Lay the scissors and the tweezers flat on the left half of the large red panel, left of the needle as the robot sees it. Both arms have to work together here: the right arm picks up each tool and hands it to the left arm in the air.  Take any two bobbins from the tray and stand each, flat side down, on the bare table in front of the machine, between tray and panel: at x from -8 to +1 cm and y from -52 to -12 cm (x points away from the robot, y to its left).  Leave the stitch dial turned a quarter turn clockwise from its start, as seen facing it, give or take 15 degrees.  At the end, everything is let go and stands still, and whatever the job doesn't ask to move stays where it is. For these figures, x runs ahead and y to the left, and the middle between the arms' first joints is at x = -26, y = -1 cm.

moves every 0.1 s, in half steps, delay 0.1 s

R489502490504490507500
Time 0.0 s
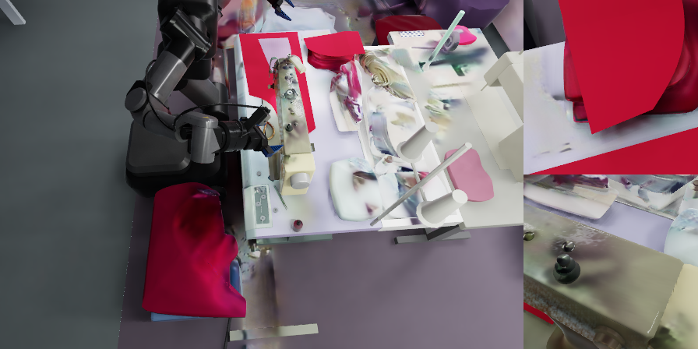C564 R513710388568558545555499417101e416682393 L542746598577562486482500402101e437735591

R481502482510480514500
R478504477512478516500
R475508475514476515500e559368473
R468526477512482516495e556372484
R464546478510492516495
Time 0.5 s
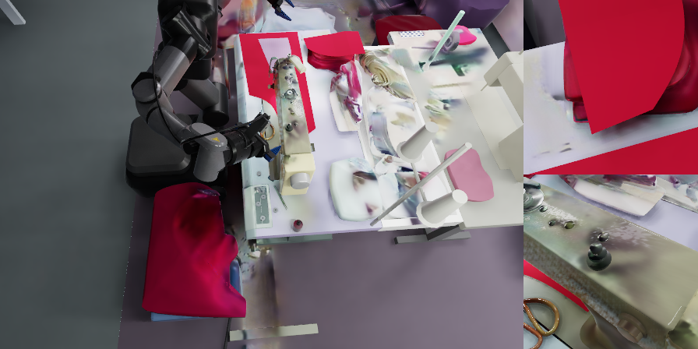C564 R508709385553556564571511431099e422670390 L542746598577562486482500402101e437735591

R458578504511512493489
R455608528510528475492
R464604552513546453487
R485594565513556443490
R481584556520564448476
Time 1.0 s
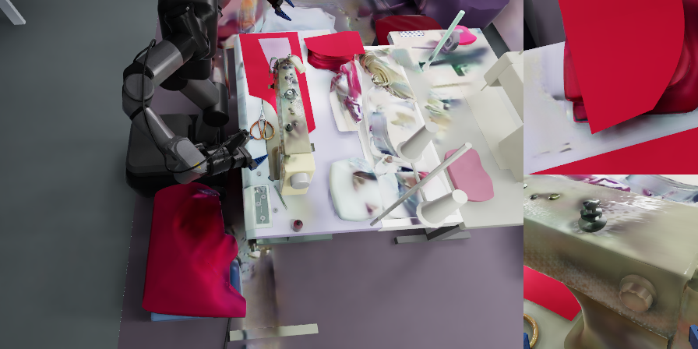C564 R501733391582533547550498413080e408675400 L542746598577562486482500402101e437735591

R481576540527566452481
R489562515519556460479
R500552498508548467488
R504524493504526483494
R502510500503508495500
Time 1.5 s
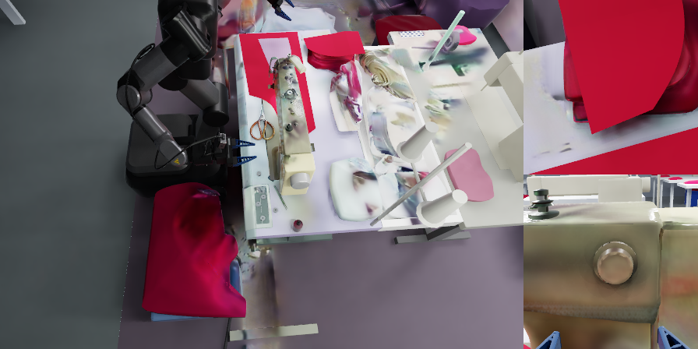C564 R498747394600500508508500400051e392704425 L542746598577562486482500402101e437735591

hold
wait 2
R530496503
R556494502
R578486507
R582488508
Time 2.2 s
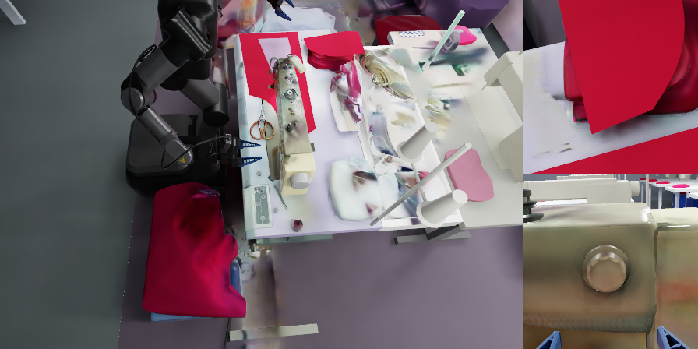C564 R507746394600501507507499400051e394708425 L542746598577562486482500402101e437735591

R575488510
R562490509
R545492507
R534494506
R518496506502498500469
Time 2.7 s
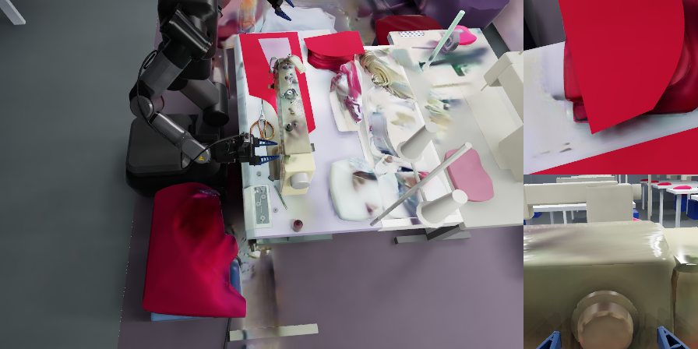C564 R521744395600500507507499400051e400712421 L542746598577562486482500402101e437735591

R507498504502498500469
R500500502500500500482
R502500500500500500487
R502500500500500500487
R502500500500500500487
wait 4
R502500500525500502490
R502500500552500503490
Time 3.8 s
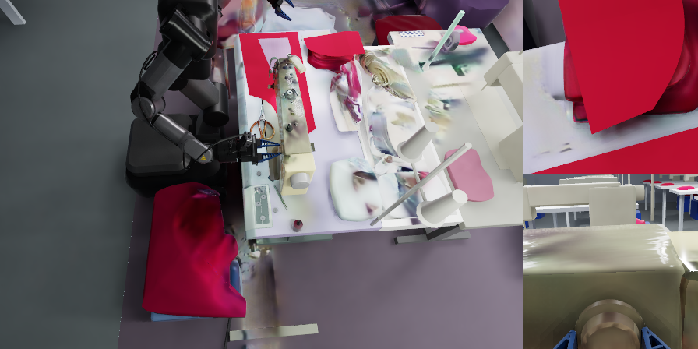C564 R521744395600500508508508401034e401711419 L542746598577562486482500402101e437735591

R502500500576500506490
R502500500593500508490
R502502500597500509490
R500502500597498509490
R502502501599498508490
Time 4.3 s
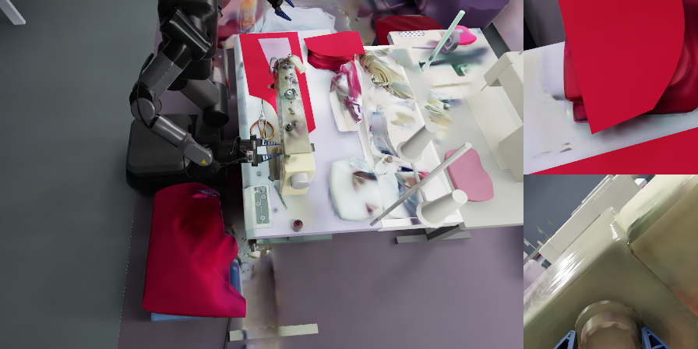C564 R521744395600499508505579439034e402706413 L542746598577562486482500402101e437735591

R502502501599498508490
R502502501581498509490
R502502501562498507490
R502502501532500504490e501498496
R502502501507500502490e499504504
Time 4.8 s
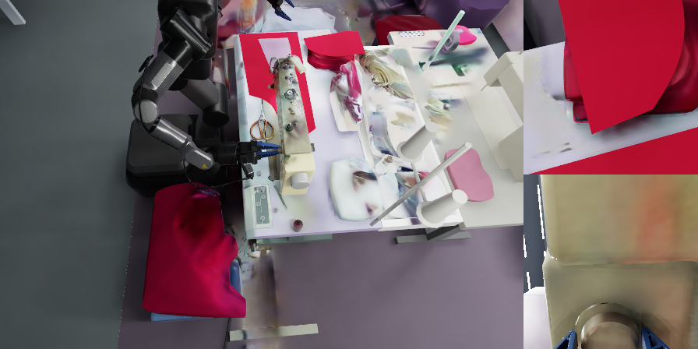C564 R521744395600500508500600500034e405701407 L542746598577562486482500402101e437735591

hold
hold
hold
R502500501500500500517
R502500501500500500517
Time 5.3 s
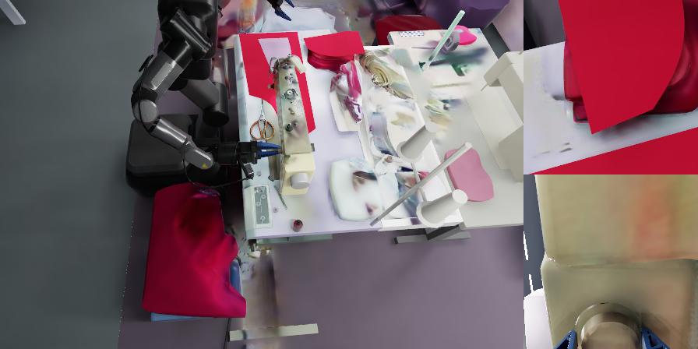C564 R522744395600500508500600499037e404702408 L542746598577562486482500402101e437735591

R494500501502500500513
R487500499
R462500497
R443502496
R443512485487522516500
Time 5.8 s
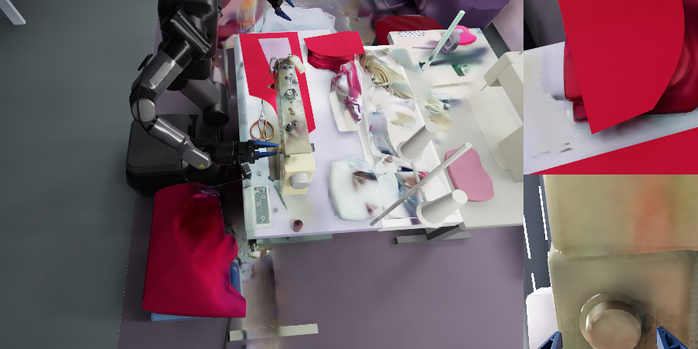C564 R516744395600499508501600500050e400701413 L542746598577562486482500402101e437735591

R452518479477544531500
R463516476477550532500
R474520469477548532500
R491534457485536539495
R505544447494526543495
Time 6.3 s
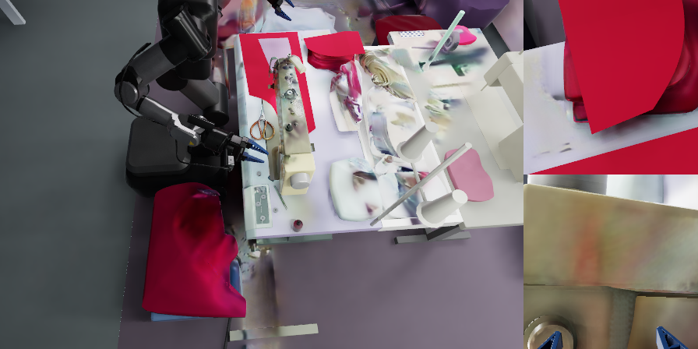C564 R507753387590531468464592487048e390703427 L542746598577562486482500402101e437735591

R510546440507514552494
R511550435519506559500
R505538439519500569494e586410316
R496532441519500578500e620382320
R493514448515488579494
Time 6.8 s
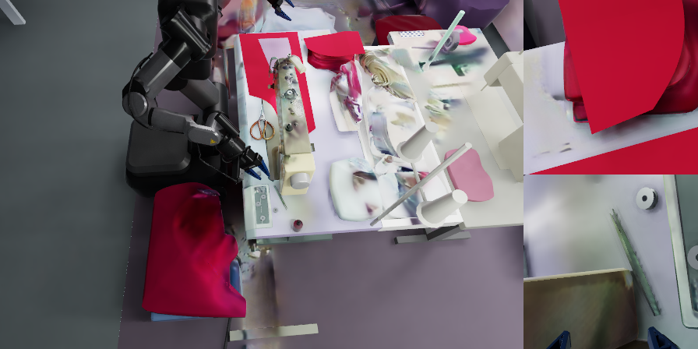C564 R506767373553580472417556504039e406696406 L542746598577562486482500402101e437735591

R491500449513480577500
R492488452511478559500
R496480460512480538500
R496490476507492519500
R503494489
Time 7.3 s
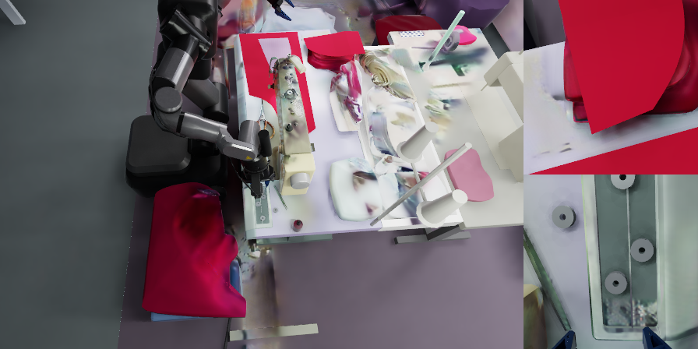C564 R504765364515598487401514492035e434675387 L542746598577562486482500402101e437735591

hold
hold
hold
R502520501507500504500
R505538503515498509500
R511560501516498513500
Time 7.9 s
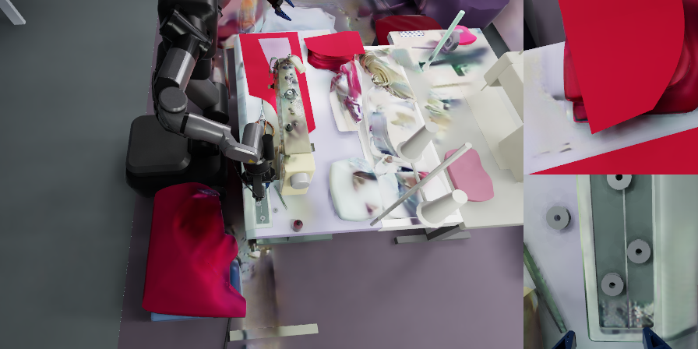C564 R504770364511599493401511492035e439677387 L542746598577562486482500402101e437735591

R513574503514498515500
R518566506510500514500
R521556509505500511500
R518528506
R510508506
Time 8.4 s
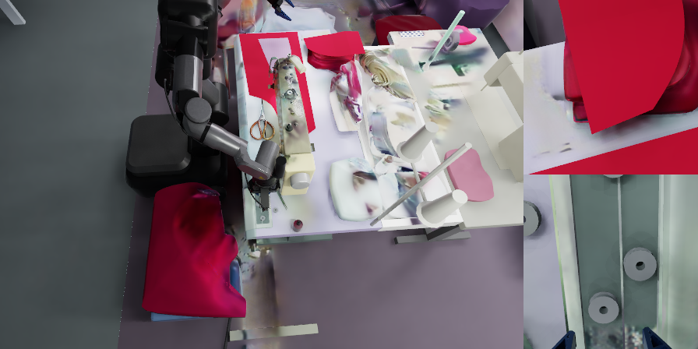C564 R506784365500600500400500492035e452688389 L542746598577562486482500402101e437735591

hold
hold
hold
R500524500
R498548500
R499552504
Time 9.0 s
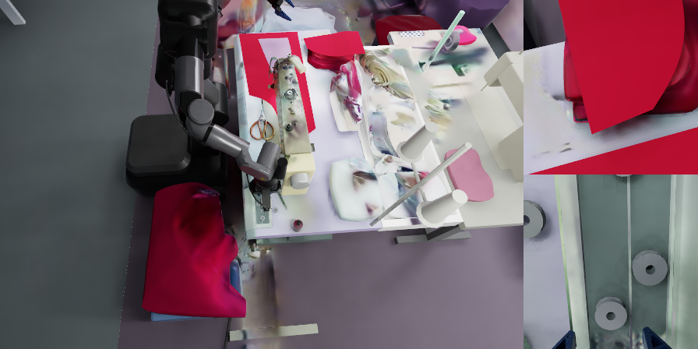C564 R506789365500600499400500492035e454691391 L542746598577562486482500402101e437735591

R500542502
R502522501502502500465
R500508502502502500465
R500502500500500500479
R500502502500500500482
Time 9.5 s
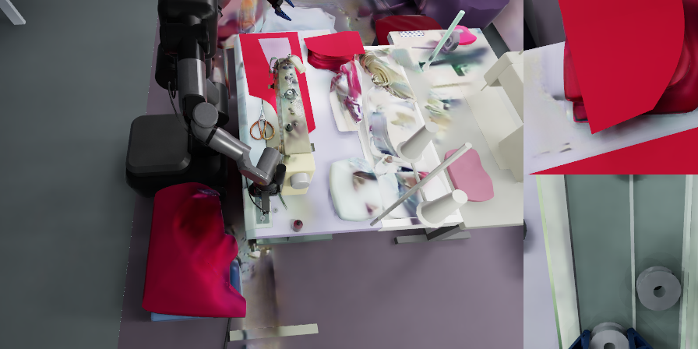C564 R506793365500600500400500493019e454694392 L542746598577562486482500402101e437735591

R500502502500500500482
R500502502500500500482
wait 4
R496476517503498495490
R494452534506498490490
R477444572502498491490
R465452608499498494490
R458478636499494502490
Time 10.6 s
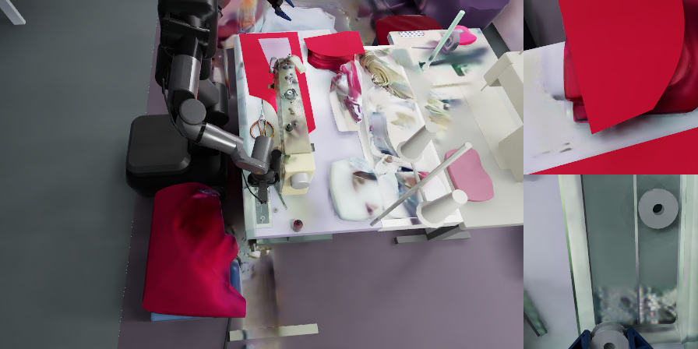C564 R505784380507600503401508493019e446688389 L542746598577562486482500402101e437735591

R463498639498494509490
R482534610499496511490
R495562571497498511490
R505548536
R506524515
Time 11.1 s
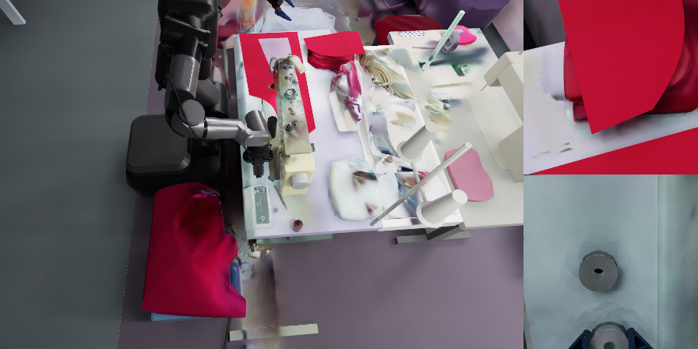C564 R500792404500600501400500492019e444689389 L542746598577562486482500402101e437735591

R503510495
R500506498
R503502497
hold
hold
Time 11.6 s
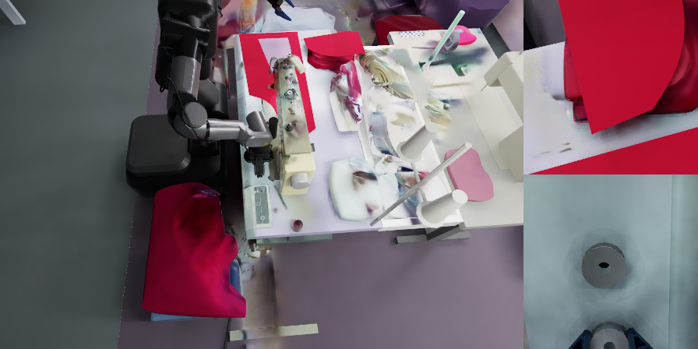C564 R500794404500600500400500492019e445692390 L542746598577562486482500402101e437735591

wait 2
R500500498500500500514
R500498498500500500514
R500486498500500500512
R498476500
R499458453
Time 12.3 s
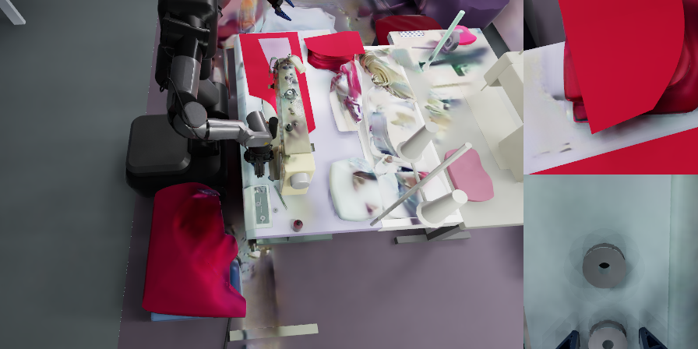C564 R500791403500600500400500492032e445690390 L542746598577562486482500402101e437735591

R497448406502498501500
R501466370500502502500
R501488364500508502500
R502496368500506500500
R509494372
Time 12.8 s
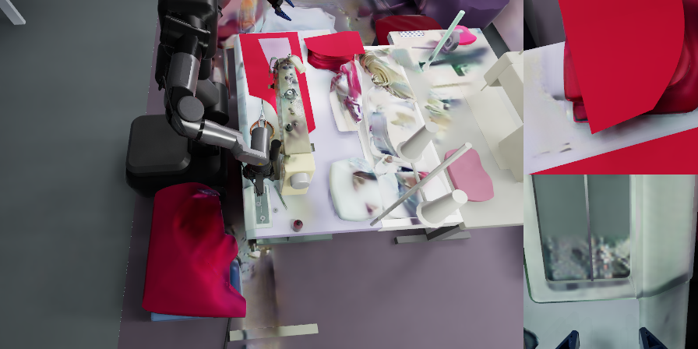C564 R500785374498600502400498491032e446685388 L542746598577562486482500402101e437735591

R509492395497502497500
R508492418495502497500
R506494459
R505498488
R503500503
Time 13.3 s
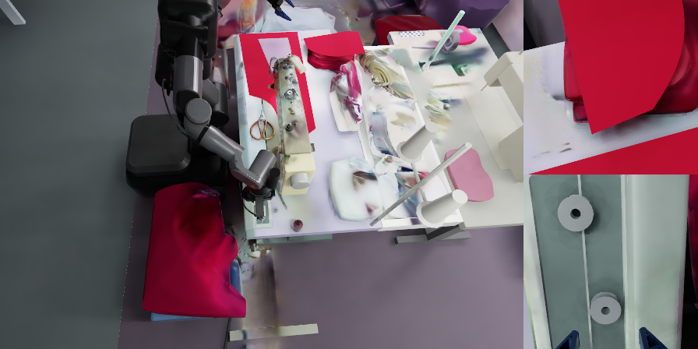C564 R501784357500600500400500491032e452689390 L542746598577562486482500402101e437735591

hold
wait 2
R500522502
R500546500
R502550501
R507538502
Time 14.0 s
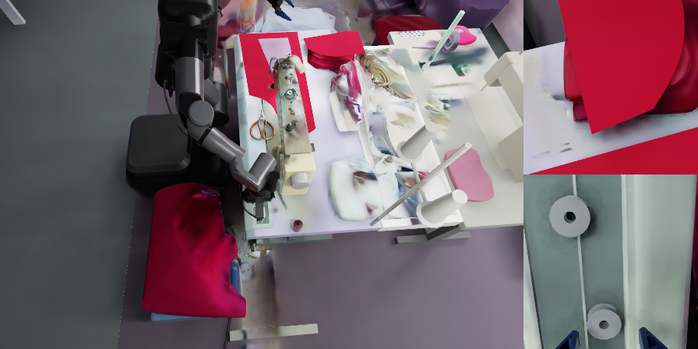C564 R500791357499600500400499491032e454692391 L542746598577562486482500402101e437735591

R506520500501500498468
R504506501501500498468
R504500499500502498482
R502500500500502500482
R502500500500500500482
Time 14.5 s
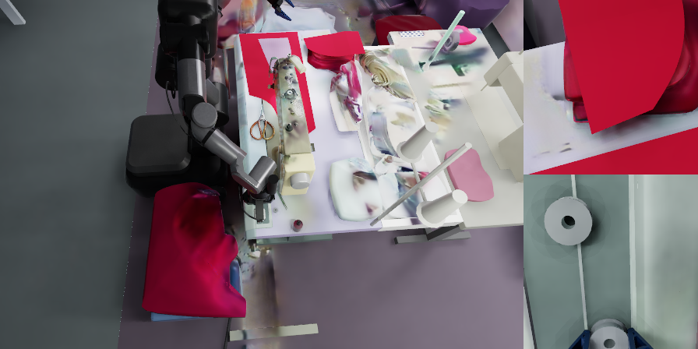C564 R501793357500600501400500492019e455695392 L542746598577562486482500402101e437735591

hold
hold
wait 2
R502474508
R502448516500498498490
R497446552501496498490
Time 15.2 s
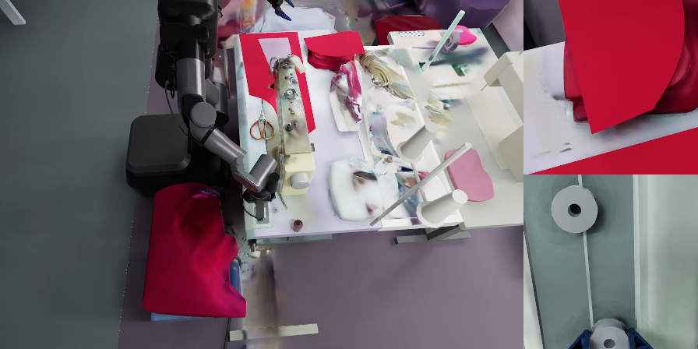C564 R502788359501600501400501492019e452692391 L542746598577562486482500402101e437735591

R490462593504494499490
R487476614504490501490
R486480617502488501490
R486490619500486502490
R487498621498486500490
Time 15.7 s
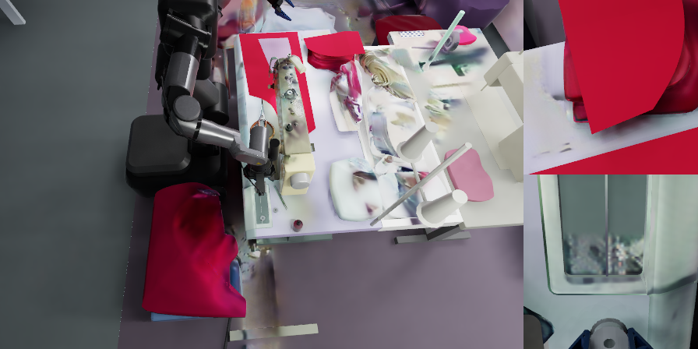C564 R501782386502600503401502486019e443684388 L542746598577562486482500402101e437735591

R491512622498488500490
R493524621500488500490
R498540593499486502490
R499554564497486505490
R502540533499494502490
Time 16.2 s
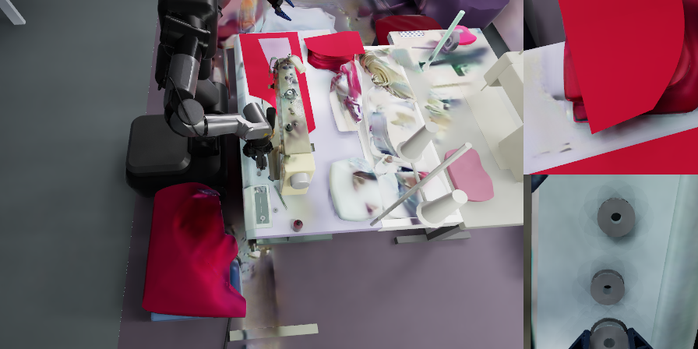C564 R499790410500600500403500475019e444689389 L542746598577562486482500402101e437735591

R503522514
R501510498
R500508500
R500504498
hold
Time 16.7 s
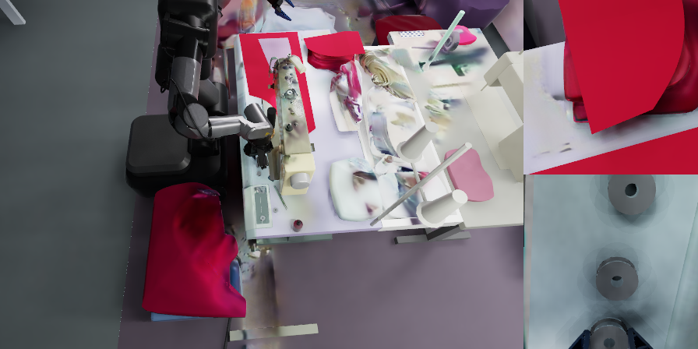C564 R500793412500600500403500475019e445694391 L542746598577562486482500402101e437735591

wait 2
R500500498500500500514
R500500498500500500514
R500488498500500502512
R500476500
R511450454479484474500
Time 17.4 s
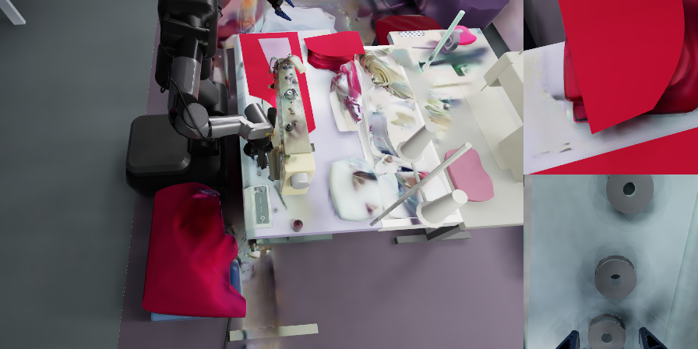C564 R500791412499600500403500475032e442690390 L542746598577562486482500402101e437735591

R517432411460468448500
R508438401456460447493
R507456405457462453493
R517480403459460452488
R522498400461456452492
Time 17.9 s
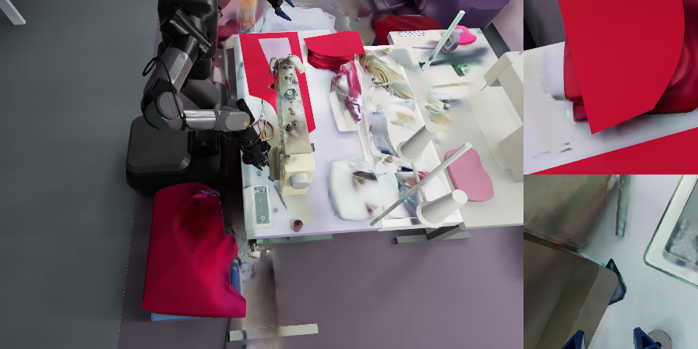C564 R510776388553581475428527437022e424684393 L542746598577562486482500402101e437735591

R523520395458464455488
R527532394454470456492
R540532414452468463492
R547528422450468471500
R551522450463466484492
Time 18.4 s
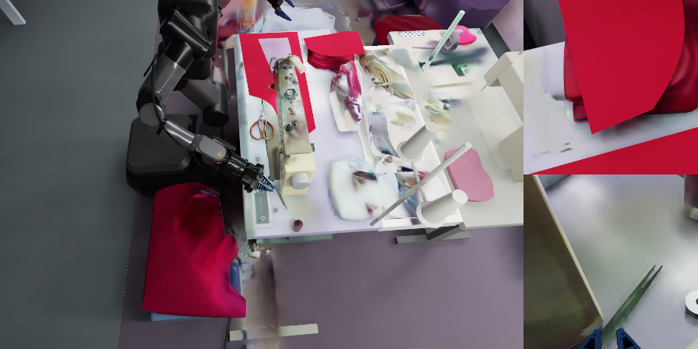C564 R519782365586544474467509406004e411710410 L542746598577562486482500402101e437735591

R550520469479468497500e584546500
R533504484488480501500
R516496490
R504498499
hold
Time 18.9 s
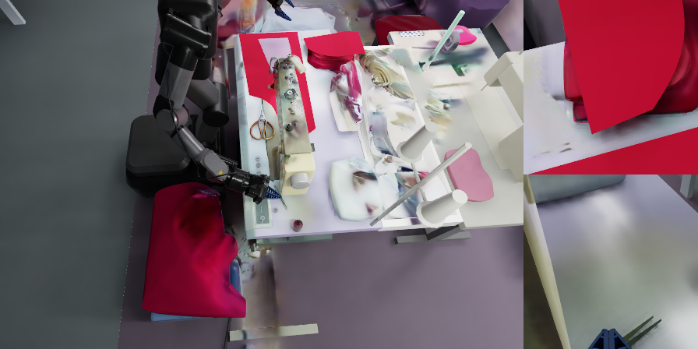C564 R525785361589541482480500402000e423721414 L542746598577562486482500402101e437735591

hold
R508506498
R512516497
R514522497
R512524497
R510518498
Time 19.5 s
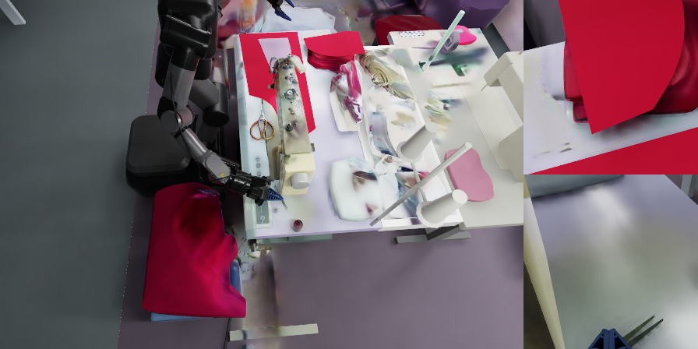C564 R527789360589542482481499402000e427723414 L542746598577562486482500402101e437735591

R508518500
R506520500
R506520500
R506514500
R500510502
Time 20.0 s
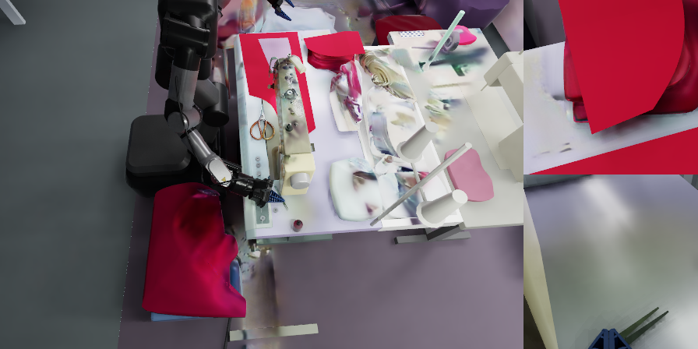C564 R529792360590541482481499402000e432725415 L542746598577562486482500402101e437735591

R496508501
R494508501
R494508501
R490508502
R488508501
R485506500
R483506498
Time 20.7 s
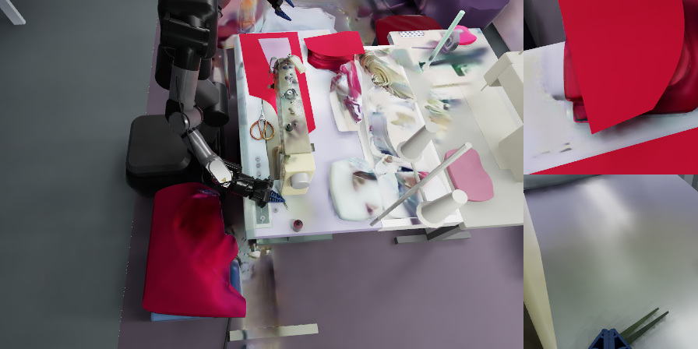C564 R528792360590540482481500402000e432725415 L542746598577562486482500402101e437735591

R483508498
R485508500
R485508500
R483508498
R483508498
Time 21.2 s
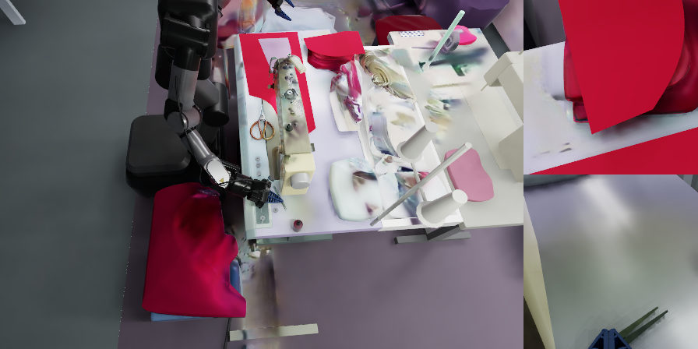C564 R526792360590540482481500402000e431725415 L542746598577562486482500402101e437735591

R483506498
R483506498
R485506498
R489506499
R492506500
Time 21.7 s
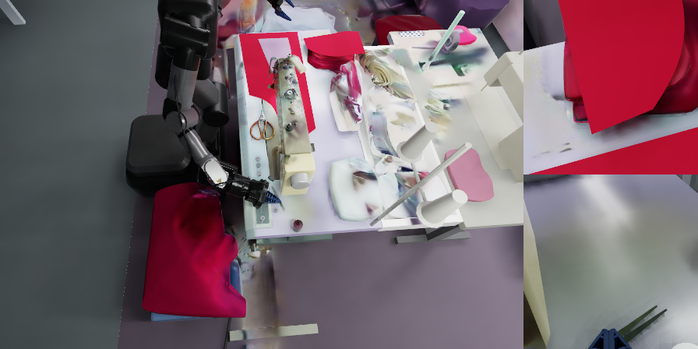C564 R524792359590541482481500402000e430724415 L542746598577562486482500402101e437735591

R494506500
R494506500
R500500500
hold
hold
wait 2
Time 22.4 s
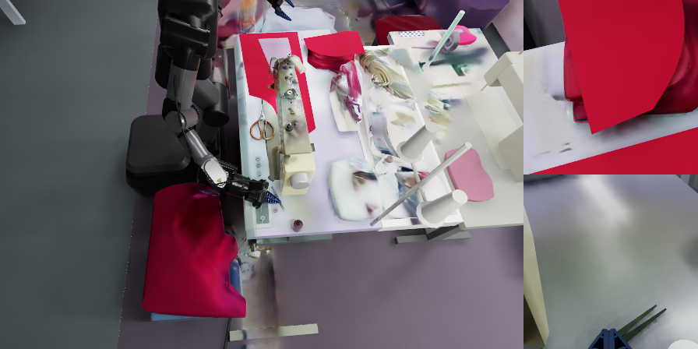C564 R524792359589541482480500402000e427724417 L542746598577562486482500402101e437735591

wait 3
R497488503500504500500
R493474506500508500500
R488476526500530500514
R485486541503550503509
R486496561505554503514
R492494543502534501508
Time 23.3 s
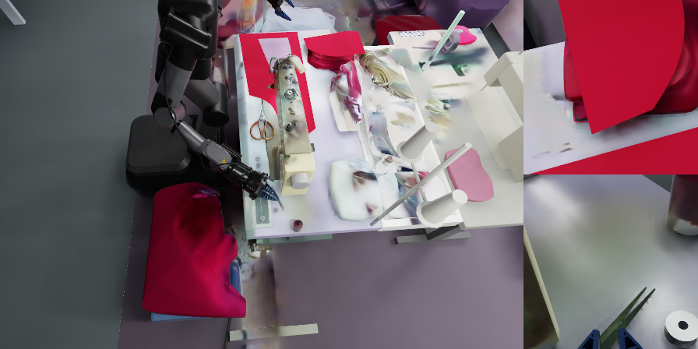C564 R520789363577544453449499414012e418725423 L542746598577562486482500402101e437735591

R492500551506540500505
R488506534502546501505
R506514548506534499505
R509514520504518499500
R515512509
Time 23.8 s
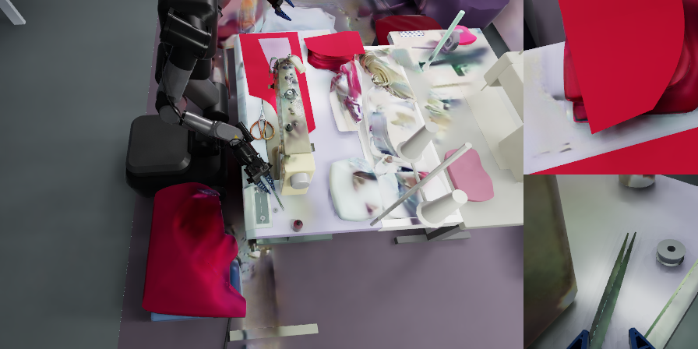C564 R517792372559547434426500433021e418730432 L542746598577562486482500402101e437735591

R508508500500500498478e508500490
R506502499500500498478e503496487
R504498499500498500491
R502498500502500500494
R502498500500500500494
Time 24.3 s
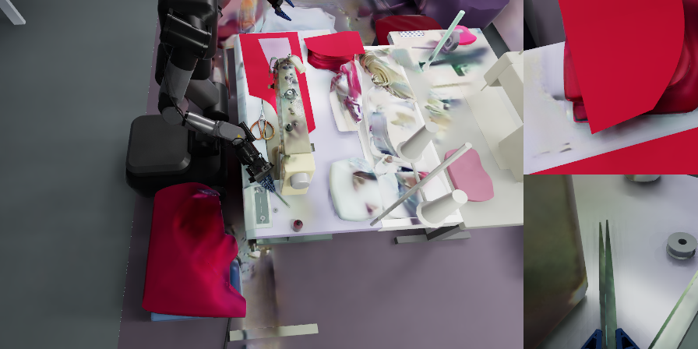C564 R517794372559547434426500433007e419730432 L542746598577562486482500402101e437735591

R502498500500500500494
hold
hold
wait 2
R482474502499496496494
R460448504499492494494
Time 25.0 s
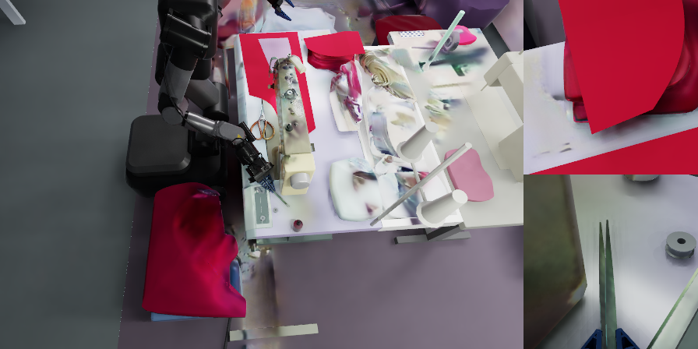C564 R517792372561546435427501432007e415727432 L542746598577562486482500402101e436734591

R431428519499486494494 Le481486532
R415416538501478496494 Le475482541
R409418556505472497494e376390500 L496504501
R409420564508468498494
R421428581510462500494 Le482482533
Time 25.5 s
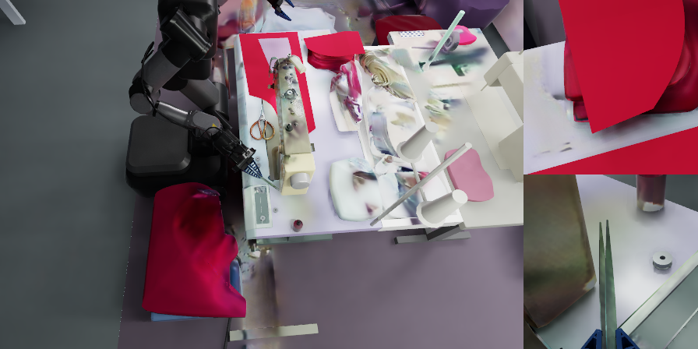C564 R499772384576544452443508418007e392709433 L542746599577562486482500402101e434733595

R430432592512458499494 Le478476543
R447434602516452498494 L498504499
R460436605517450496494
R476438611518446491494
R485444613517442487494 Le485480532
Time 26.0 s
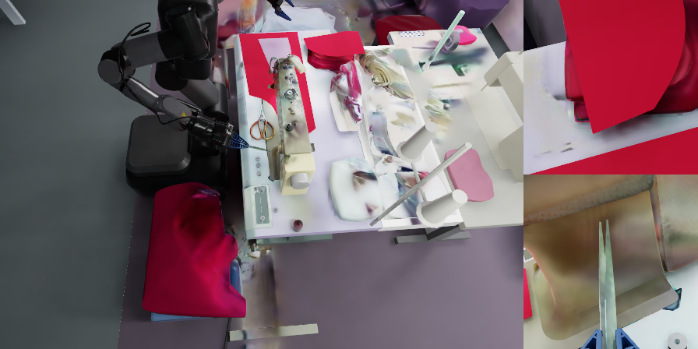C564 R489754413590543498486524404007e378689440 L542746599577562486482501402101e432730599

R490450618514438480494 Le483478533
R491458620515434476494
R496462623511432470494
R498464626508430465494
R503458629503428462494
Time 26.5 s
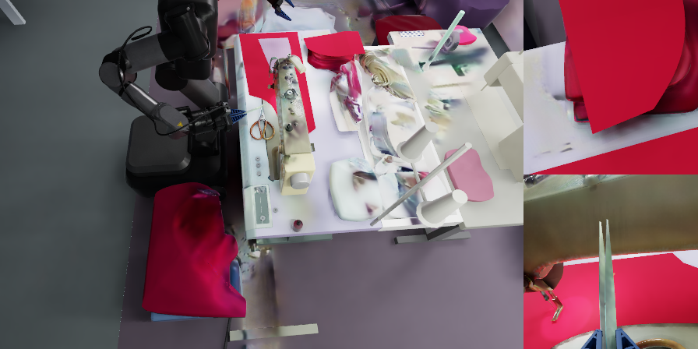C564 R487743446580520556550529418007e383693433 L542746598577562486482501402101e431728603

R509456626501428461494 Le491484521
R518446623494430460494 L516508500512510499500e505480528
R526440619490432459494 L533520500526522498500
R531428616488436460494 L531508499536528487492
R534424611485440463494 L517494502544530477492
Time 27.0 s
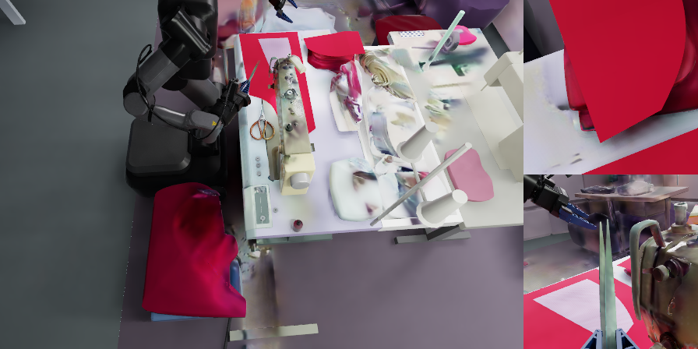C564 R491729476537504593593501463007e404706415 L547748598578560486469518406099e429725607

R538426610482446467494 L489474505544530469489
R538430612480450470494 L467456506538530464493
R537446616477454475494 L445440510529528466490
R536460621476458479494 L433432511521528470493
R533480626474466486494e703496522 L429430505513528476490
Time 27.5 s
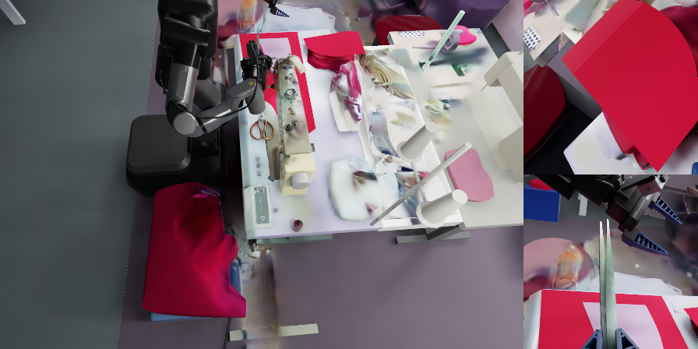C564 R501715505498518598597478506007e445711404 L539734598590538478458557429083e413717610

R535494625473472492494e693492555 L428434499505526486493
R532508628477480499494 L422436486496530499486
R532522630477488506494 L418438475490534509489
R524534628477494514494 L425452457489538523482
R521538627478500518494 L433468445490542535487
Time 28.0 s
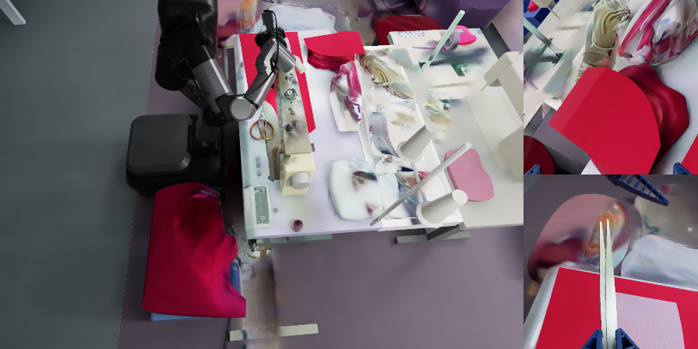C564 R510721536484539590597487523007e484710418 L518719592577538449437553443062e403700617

R514536606482504517494 L452486438492544543481
R509530586485506514494 L468498438493542547487
R505516546492504508494 L482510436489540548483
R500504516e503506522 L489516439487540548488
Re496508507 L497520453487530540489
